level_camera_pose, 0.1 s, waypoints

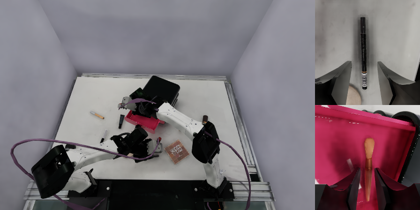R -37 784 477, -26 82 50, 23 -45 86, 21. L -38 882 260, 57 82 6, 11 -1 -99, 44. Camera 938, 2 84 55, 100 -3 0
R491696369474582550523455586021 L491721315557582506511499401044

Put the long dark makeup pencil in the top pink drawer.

R491694369473582551523454586022 L491721315557582507513500401043
